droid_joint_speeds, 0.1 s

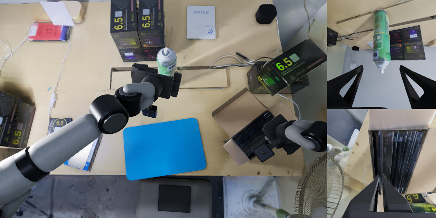R joints -59 63 -83 -92 -23 -11 -50, 375 -287 105, -1 1 -100, 78 62 0, 7. L joints -36 47 -50 -116 -105 -25 -42, 540 78 230, 77 -17 -61, 21 98 0, 89. Camera 267 35 750, 29 5 -96, 6 -100 -4

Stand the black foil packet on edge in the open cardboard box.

[0.00, 0.00, 0.01, 0.00, 0.00, -0.01, -0.01, 1.00, 0.00, 0.00, 0.00, 0.00, 0.00, 0.00, 0.00, 0.00]
